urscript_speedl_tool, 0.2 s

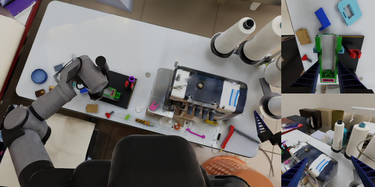R 416 770 98, -36 27 89, 93 -2 38, 103. L -170 1065 213, -4 100 1, 30 0 95, 40. Camera 1159, 0 98 18, 100 0 0

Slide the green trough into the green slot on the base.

speedl(in_tool([0.000, 0.000, 0.000, 0.00, 0.00, 0.00]), a=5) # right
rq_move(0) # right
speedl(in_tool([-0.067, 0.003, -0.003, 0.00, 0.00, 0.00]), a=5) # left
rq_move(255) # left
